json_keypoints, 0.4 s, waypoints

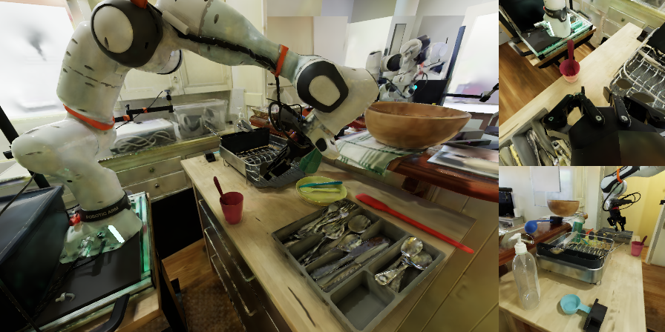R 477 -227 151, -46 49 -74, 70 71 3, 45. Camera 182 -650 426, 42 79 -44, 87 -49 -5
{"arm": {"points": [532.9, -285.3, 239.4, 454.5, -250.0, 149.6, 500.3, -203.6, 151.5]}}

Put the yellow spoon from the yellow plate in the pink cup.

{"arm": {"points": [641.2, -263.4, 207.1, 600.1, -273.3, 90.2, 639.6, -221.7, 90.0]}}
